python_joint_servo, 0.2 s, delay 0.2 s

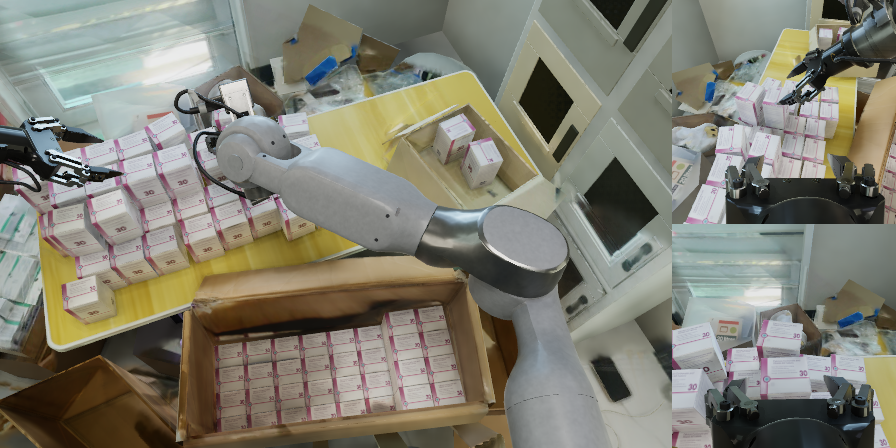R joints -160 -88 127 61 113 -34 53, 725 153 214, 66 19 -72, 29 -96 1, 83. L joints 126 25 -96 -71 -59 27 65, 596 333 334, 36 -57 -74, -85 -53 0, 72. Camera 119 8 997, 46 -2 -89, -5 -100 0
right.servo_j([-2.794, -1.539, 2.210, 1.071, 1.980, -0.590, 0.929])
right.gripper.move(0.083)
left.servo_j([2.202, 0.430, -1.676, -1.247, -1.022, 0.468, 1.132])
left.gripper.move(0.072)

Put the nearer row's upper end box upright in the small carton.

right.servo_j([-2.754, -1.544, 2.098, 1.038, 2.023, -0.541, 0.847])
right.gripper.move(0.084)
